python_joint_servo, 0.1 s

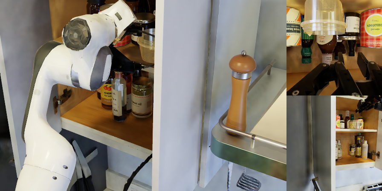R joints -5 -4 3 -53 4 124 -3, 598 4 987, 95 3 -30, -3 100 0, 31. Camera -597 -506 1503, 81 32 -50, 36 -93 0
arm.servo_j([-0.085, -0.065, 0.053, -0.934, 0.075, 2.161, -0.051])
arm.gripper.move(0.031)

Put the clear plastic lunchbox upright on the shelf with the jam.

finish()
